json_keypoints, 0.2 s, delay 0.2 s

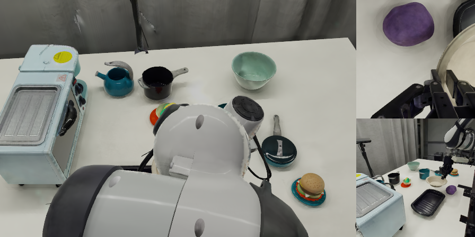R 433 -119 112, 12 21 -97, 46 85 24, 16. Camera -26 -22 938, 63 -5 -77, -8 -100 -1
{"arm": {"points": [418.6, -144.2, 228.2, 424.4, -133.9, 107.4, 440.9, -103.6, 116.0]}}

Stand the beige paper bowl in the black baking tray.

{"arm": {"points": [434.6, -84.4, 225.2, 439.6, -65.3, 106.4, 444.4, -46.5, 111.3]}}
